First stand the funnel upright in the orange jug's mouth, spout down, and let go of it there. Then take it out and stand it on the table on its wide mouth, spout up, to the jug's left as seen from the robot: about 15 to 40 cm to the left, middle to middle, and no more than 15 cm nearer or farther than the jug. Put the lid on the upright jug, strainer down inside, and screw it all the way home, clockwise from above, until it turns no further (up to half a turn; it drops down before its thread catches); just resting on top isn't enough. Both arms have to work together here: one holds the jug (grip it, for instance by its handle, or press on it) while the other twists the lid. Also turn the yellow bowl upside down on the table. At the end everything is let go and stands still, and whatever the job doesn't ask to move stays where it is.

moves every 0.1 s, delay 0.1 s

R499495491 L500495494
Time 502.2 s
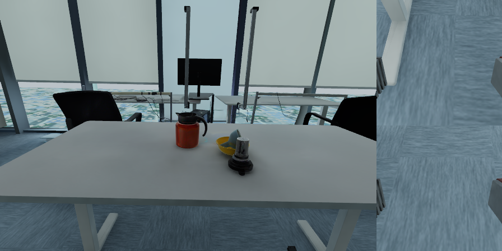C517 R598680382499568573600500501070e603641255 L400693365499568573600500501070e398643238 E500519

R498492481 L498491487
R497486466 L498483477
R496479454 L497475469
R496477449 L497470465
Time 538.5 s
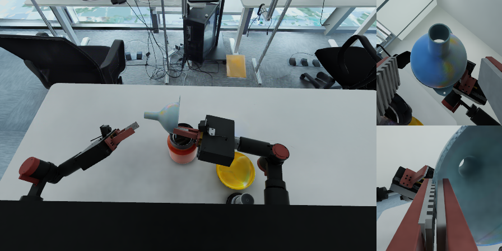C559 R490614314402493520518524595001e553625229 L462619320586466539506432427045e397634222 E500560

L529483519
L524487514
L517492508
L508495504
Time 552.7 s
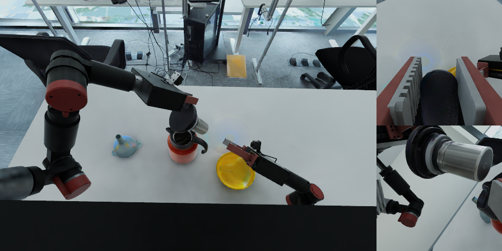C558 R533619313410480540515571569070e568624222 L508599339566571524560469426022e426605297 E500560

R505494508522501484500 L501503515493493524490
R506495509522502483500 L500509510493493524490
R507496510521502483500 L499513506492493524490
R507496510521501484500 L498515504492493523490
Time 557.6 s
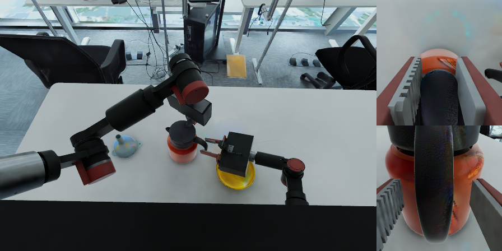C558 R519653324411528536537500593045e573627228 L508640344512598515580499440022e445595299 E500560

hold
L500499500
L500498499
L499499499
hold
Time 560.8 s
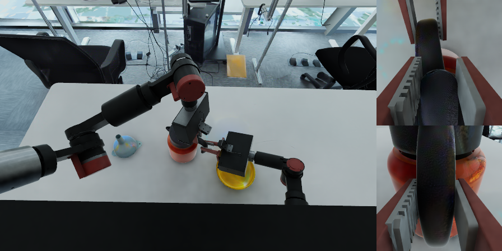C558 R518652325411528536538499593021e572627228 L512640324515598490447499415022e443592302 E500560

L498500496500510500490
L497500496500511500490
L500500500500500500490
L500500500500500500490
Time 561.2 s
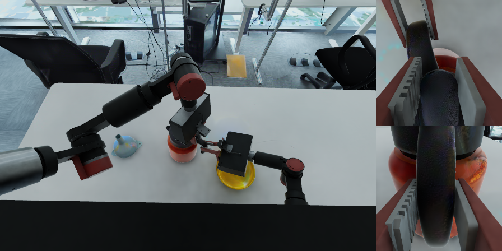C558 R518652324411528536537500593021e572627228 L512640324515598489442499419022e443593301 E500560

hold
hold
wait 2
R500499500500500500540 L500500500500501500540
R500499500500500500540 L500500500500501500540
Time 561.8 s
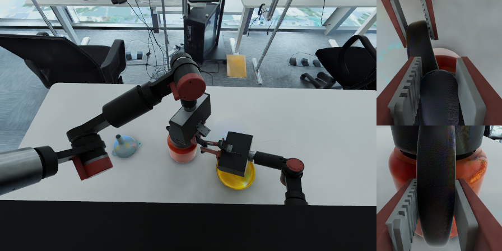C558 R518652324411528536537499593033e572627228 L511640323515598488440499420034e443593301 E500560

R500500500500500500540 L500499500500499500540
R500500500500500500531 L500499500500499500530
R500499500500500500519 L500500500500500500518
R500499500500500500507 L500500500500500500506
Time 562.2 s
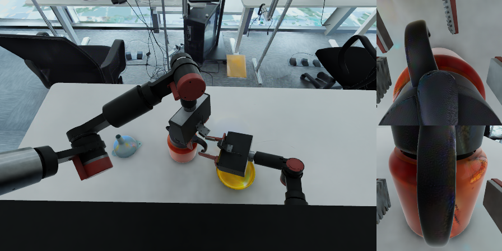C558 R518652324411528536537499593070e572627228 L511640323514598488440499420070e443593301 E500560

hold
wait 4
R508497497 L499492501
R516495494 L498485502
R520496489502499496500 L497478502
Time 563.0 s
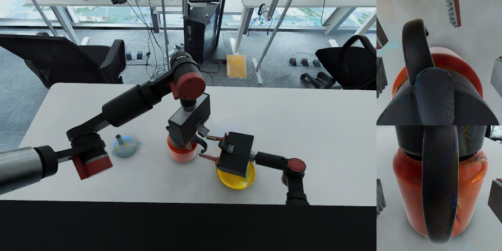C558 R520651323411528535537499593070e574627227 L510637324514598488440499420070e443592302 E500560

R522497486505498492500 L497472502499499499500
R525499480509495485500 L497468498496494494500
R528502473513493479500 L496464495494491491500
R529502472515493476500 L496462492492488487500
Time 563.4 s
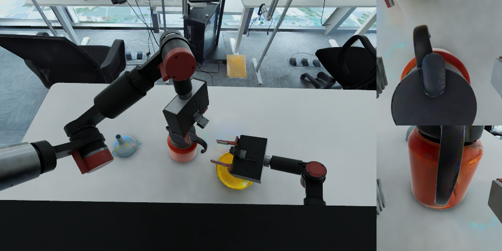C558 R533651313418545535526476593070e582628218 L509621322526595483449499414070e442591303 E500560

R528503472515493475500 L497461488490484484500
R527501473515492474500 L497461487489483483500
R527501473515492475500 L497463487489484484500
R527499474515492475500 L497464488489484484500
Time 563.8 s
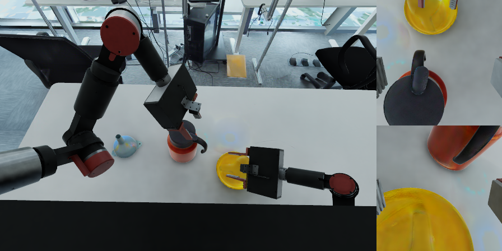C558 R544651301436566539500450586070e591625205 L508604317553582478472493404070e441597299 E500560

R527497474515492474500 L497464488490484483500
R525496477514493476500 L497469489492487485500
R523497479513493478500e527481468 L498474490492489488500e499510491
R517497484509495485500e522484476 L499482493494492492500e495506496
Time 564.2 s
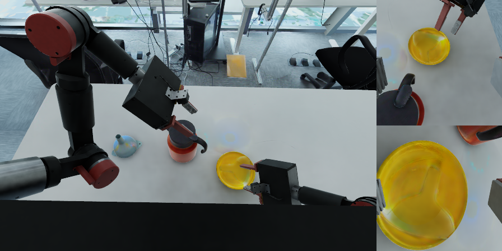C558 R553650292455576547474439575070e599620195 L507593313570568480487484402070e442602294 E500560

R512498489506497490500 L499487496497495495500
R506499495503498495500 L499494498499498497500
hold
hold
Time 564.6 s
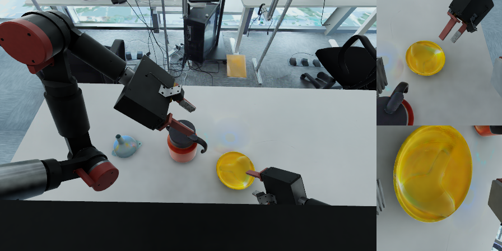C558 R556649289460577549466438571070e604616188 L506590312575564481490483402070e441603293 E500560

hold
hold
R502508500499501497460
R504516499497501494460
R507529499495501490470
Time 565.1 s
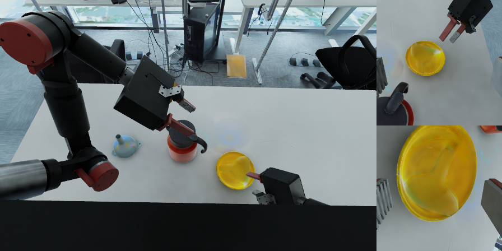C558 R558653289464580548464441572048e602616189 L506590312575564481490483402070e441603293 E500560

R509540501494502486482
R504536505496501490493
R498528508498500496500
R496520507
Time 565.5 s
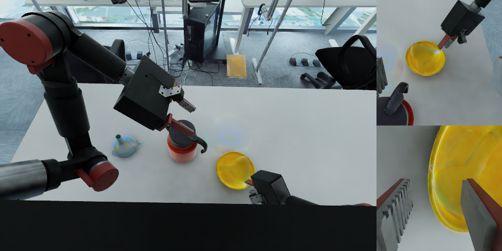C558 R560668290477587542458452577031e597619193 L506590312575564481490483402070e441603293 E500560

R495515507
R497508505
Re505501502
hold
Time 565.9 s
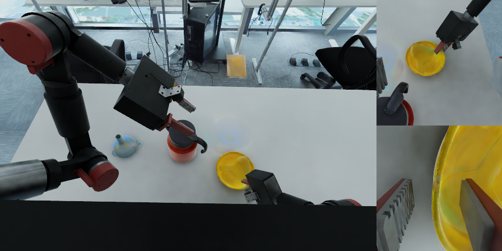C558 R558673292477588542458452577031e597620194 L506590312575564481490483402070e441603293 E500560

hold
hold
hold
R500499500500500500469 L500501500499499500500
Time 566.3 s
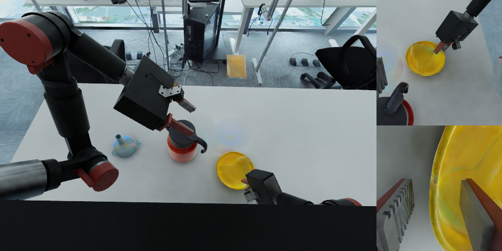C558 R559673292477588542457452577030e597620195 L506590312575564481490483402070e441603293 E500560

R500499500500500500469 L500502499
R500500500501500500479 L499504498
R500500500500500500492 L499506498499499499500
L498508497498498498500e490510494
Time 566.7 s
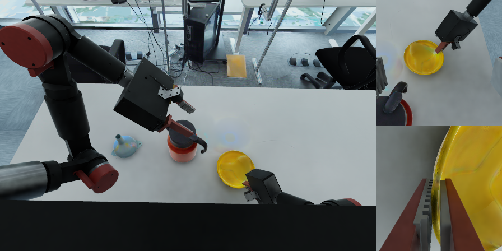C558 R559673292477588542457452577004e598620195 L506591311575563482492481402070e440605292 E500560

L497509496498497499500e489512493
R504491497 L497512495497497499500
R509482495 L497513495497497498500
R506480494499502504496 L496515494497497497500
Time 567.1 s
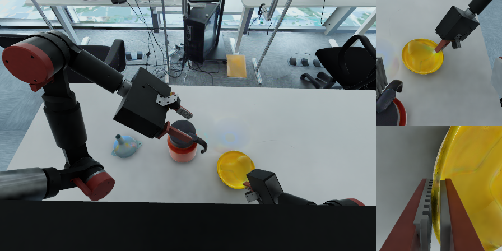C558 R560669291476587542457452576004e598620195 L505596309578560483495478403070e437611287 E500560

R501481494497503508496 L496516493496497497500
R490482493493505517496 L496517493496496498500
R481482493490508524496 L496517493497496498500
R477484493488509527496 L496518493496496497500
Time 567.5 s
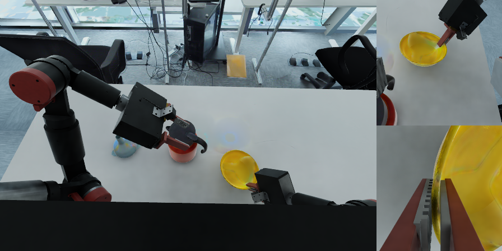C558 R556660289459583538476450583004e598620194 L503603307581556484499474404070e434618278 E500560

R474485493488509529496e496498499 L496519493496496497500
R474486494488509529496e496496495 L495519492496496497500
R475486493488509529496 L495518492496496497500
R476485493488509529496 L496517492496496497500
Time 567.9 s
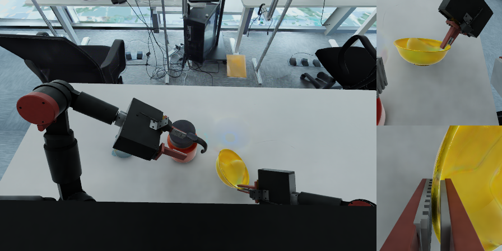C558 R545654286430564532508463592004e595619193 L501611303584552485503469405070e431624268 E500560

R476485493488509529496 L496517493496496497500
R477485493488509528496 L496518493496496498500
R477484493488509528496 L496517493496496498500
R478483493488509529496 L496515493497497498500
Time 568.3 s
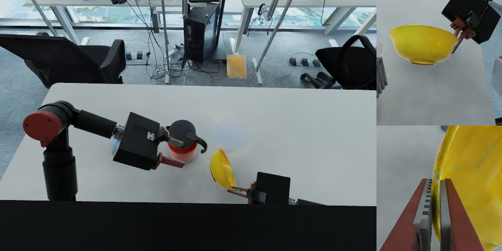C558 R533647283412531535535492593004e584615189 L499619300587547488507463407070e429628256 E500560

R479483492488509530496 L496514494497497498500
R479483492488509529496 L497512495497497498500
R479483493488509529496 L498510495498498498500
R480483493489509528496 L498508496
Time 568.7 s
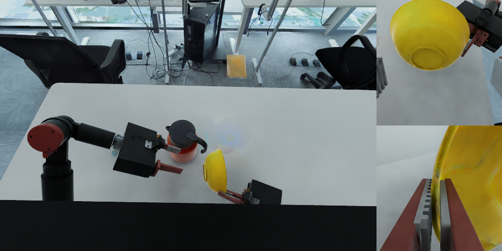C558 R525640280411498546544526586004e573610186 L498624298589544489509460409070e427630248 E500560

R481483493489509527496 L498507497498498499500
R486488495492506520496 L499505498
R490490497494504515496 L499504498
R495495499497502507496
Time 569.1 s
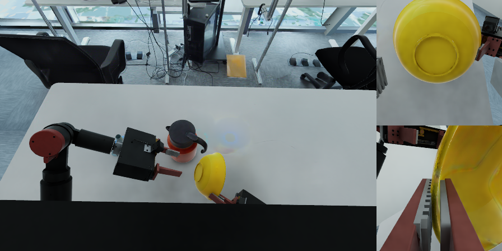C558 R520636278418481554541546579004e566606186 L497626297590543490510459409070e426630245 E500560

R499498500
hold
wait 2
L505504499
L511509498499501500500
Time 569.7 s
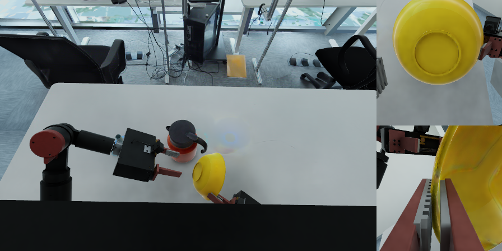C558 R519635278419480555541547578004e565606186 L498627297589544491511459410070e427630244 E500560

L520517496
L528522495499501501500
L524517496
L519511498
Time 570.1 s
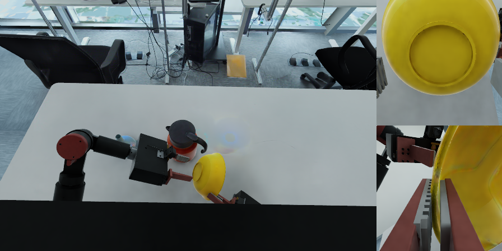C558 R519635278419480555541547578004e565606186 L507634295589544488509457410070e430630241 E500560

L514507498
L511505498
L505503499
L501500500
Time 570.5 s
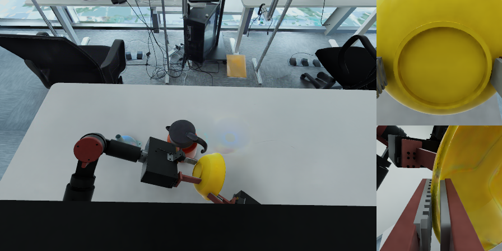C558 R519635278419480555541547578004e565606186 L512637295589544489509457410070e431629239 E500560

hold
hold
L500499499500501500460
L501498498500501500460
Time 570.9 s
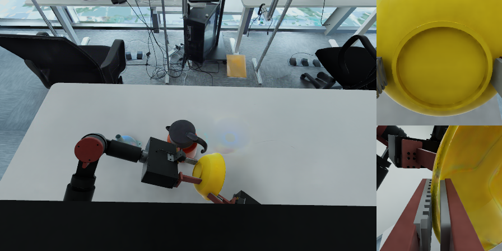C558 R520635278419480555541547578004e565606186 L512637295589544488509457410060e432629239 E500560

L501499499500500500460
L500500500500500500460
L500499500500500500460
L500499500500500500460
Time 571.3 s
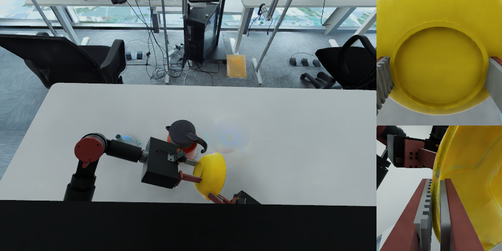C558 R520635278419480555541547578004e565606186 L512636295589544488509457410059e432629239 E500560

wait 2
R500500500500500500540
R500500500500500500540
R500500500500501500532
R500499500500500500520
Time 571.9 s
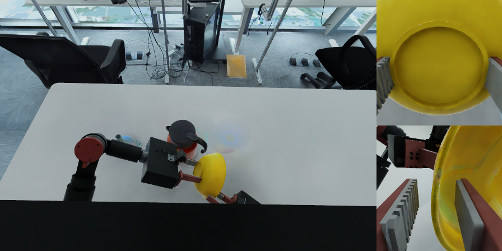C558 R520635278419479555541547578036e565606186 L512636295589544488509457410059e432629239 E500560

R500499500500500500507
hold
hold
hold
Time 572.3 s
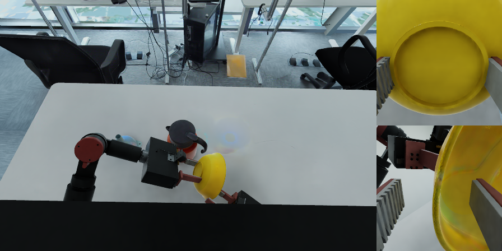C558 R520635278419479555541547578044e565605186 L512636295589544488509457410059e431629239 E500560

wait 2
R507502496 L494499499501499500490
R513504491 L487497499
R523506484 L479504496503501505490
R532509479500500501500 L473510493504502511490
R527508483 L463518489505505519490
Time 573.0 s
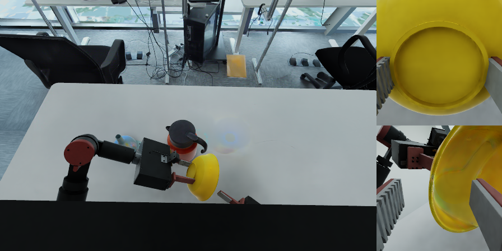C558 R528637272419478555540547578044e569606184 L504638293585551490512462408059e427630240 E500560

R518505489 L455524486507507525490
R509502495 L453525492508507528490
R502500499 L453525499507507530490
L457522510508508531490
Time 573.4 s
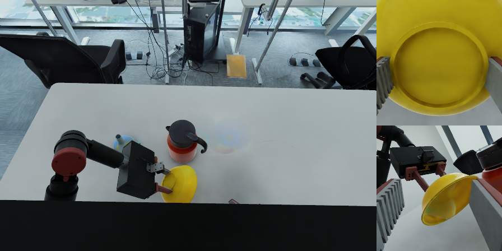C558 R533639269419478555540547578044e573606183 L484648289556582489514478404059e420631249 E500560

L461518519508508531490
L464516527508507530490
L469515531508508529490
L476517526506506523490
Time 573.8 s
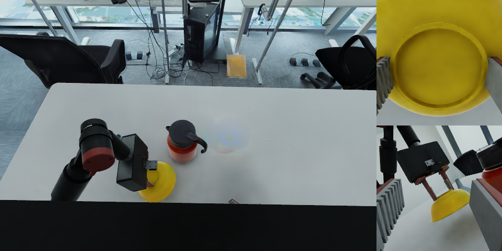C558 R533639269419478555540547578044e573606183 L468657301509600497507497400059e419628265 E500560

L483520518504504516490
L491521510502502508490e501501497
L497521504501500503490e501504487
L500517499
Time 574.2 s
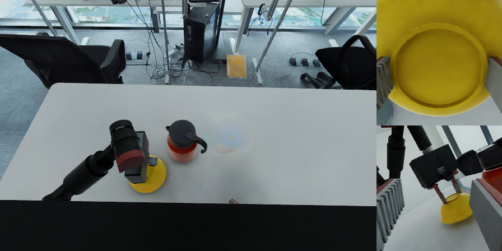C558 R533639269419478555540547578044e573606183 L465665305498600500504501400059e418627269 E500560

L500511500
L500505500
Le503501495
Le504501495
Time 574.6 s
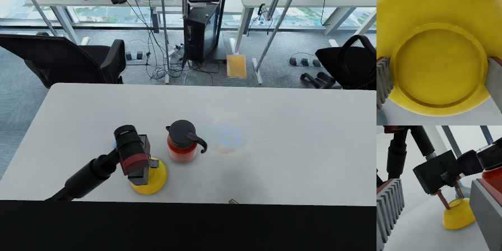C558 R533639269419478555540547578044e573606183 L465668305498600501504501400059e418627267 E500560

hold
hold
hold
L499500500500500500514
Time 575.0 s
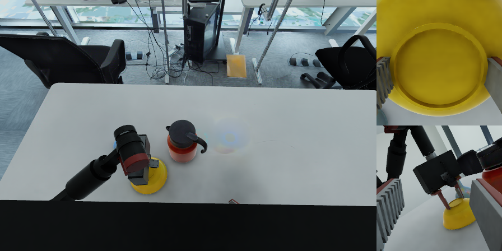C558 R533639269419478555540547578044e573606183 L465668305498600501504501400059e419628266 E500560

L500500500500500500512
L500500500500501500509
hold
hold
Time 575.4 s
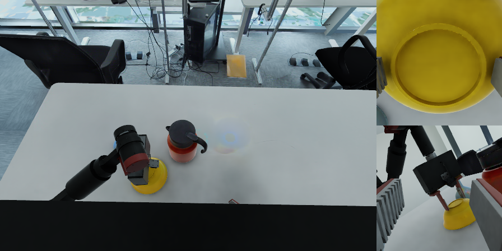C558 R533639269419478555540547578044e573606183 L465668305498600501504501400070e419627266 E500560

hold
L500492500
L500485500
L501474501
L500466500e521494506
